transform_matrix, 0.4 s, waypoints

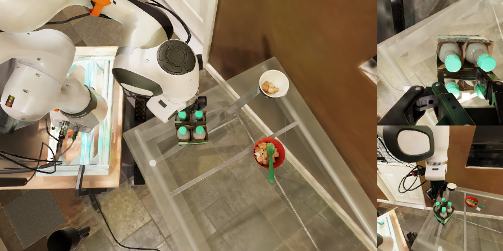R 372 -63 215, 0 0 -100, 100 2 0, 47. Camera 389 -272 956, 0 21 -98, 100 -1 0
matrix: -0.017 1.000 0.002 0.372 1.000 0.017 0.004 -0.063 0.004 0.002 -1.000 0.215; gripper: 0.047

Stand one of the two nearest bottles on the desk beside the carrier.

matrix: -0.018 1.000 0.004 0.369 1.000 0.018 0.005 -0.064 0.004 0.004 -1.000 0.161; gripper: 0.046
